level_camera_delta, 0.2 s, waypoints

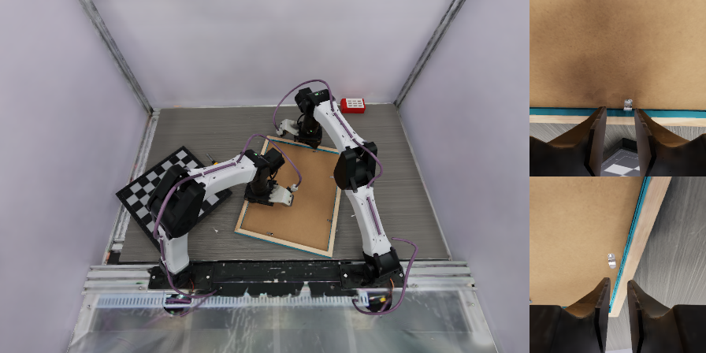R 175 799 601, -4 100 9, 9 -9 99, 17. L -58 821 382, 8 100 1, -27 3 -96, 26. Camera 856, -2 87 50, 100 2 0

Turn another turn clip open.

R500500500500500500499 L496517495497503502501
